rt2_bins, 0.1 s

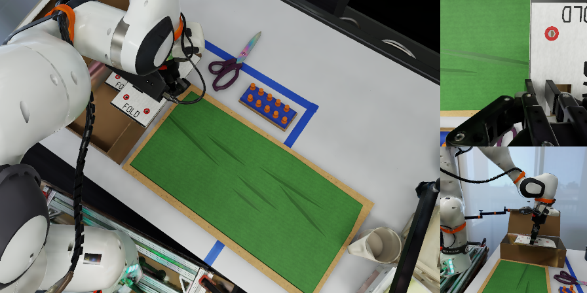R 411 34 177, -20 1 -98, 17 99 -2, 19. Camera 142 -297 1051, 22 17 -96, 45 -89 -5

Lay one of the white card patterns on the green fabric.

0 118 112 121 128 129 127 254
